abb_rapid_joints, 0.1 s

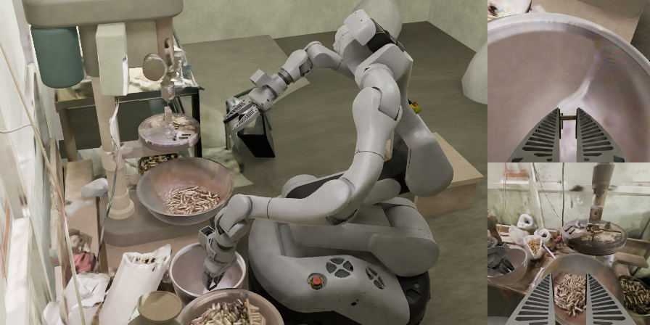R joints -99 -22 39 -166 39 -58 18, 387 -206 380, 79 37 -50, 42 -91 0, 59. L joints 17 53 58 -93 -24 52 -34, 495 230 46, 18 -24 -95, -82 -57 -1, 29. Camera 532 1568 1433, -9 -82 -56, -99 11 0
T_ROB_R: MoveAbsJ [-98.8,-21.9,38.8,-166.1,39.3,-58.3,17.7], vmax, fine, tool0;
T_ROB_R: g_MoveTo 58.8;
T_ROB_L: MoveAbsJ [16.8,53.3,57.6,-92.8,-24.5,51.9,-33.7], vmax, fine, tool0;
T_ROB_L: g_MoveTo 28.7;

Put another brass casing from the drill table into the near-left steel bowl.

T_ROB_R: g_MoveTo 59.5;
T_ROB_L: MoveAbsJ [17.3,52.3,57.7,-91.2,-24.2,50.6,-33.6], vmax, fine, tool0;
T_ROB_L: g_MoveTo 44.6;
